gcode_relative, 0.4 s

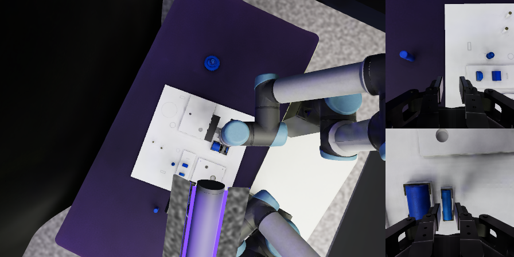R 287 17 52, 0 0 -100, 6 -100 0, 21. L 359 277 118, 36 2 -93, 7 -100 1, 24. Camera 373 134 1343, 3 -7 -100, -91 -42 0

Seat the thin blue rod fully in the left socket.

T1 G91 G1 X0.5 Y0.3 Z-4.7 A0.0 B0.0 C0.0 S0.0
T2 G91 G1 X0.0 Y0.0 Z0.0 A0.0 B0.0 C0.0 S24.5
